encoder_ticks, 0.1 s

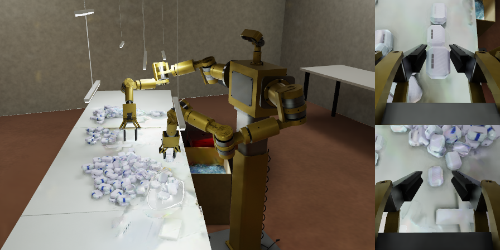R joints -24 45 36 -45 102 76 -72, 614 -269 73, 14 63 -77, 98 -22 0, 55. L joints 15 84 -22 -57 -88 72 41, 451 -13 49, -12 -57 -82, -98 20 0, 42. Camera 939 1613 851, -32 -88 -34, -94 34 0
1780,2557,2454,1533,3209,2918,1230,55,2221,3005,1802,1395,1044,2863,2517,42

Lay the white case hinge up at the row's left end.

1772,2557,2454,1530,3211,2910,1230,57,2226,3006,1805,1399,1046,2858,2520,0
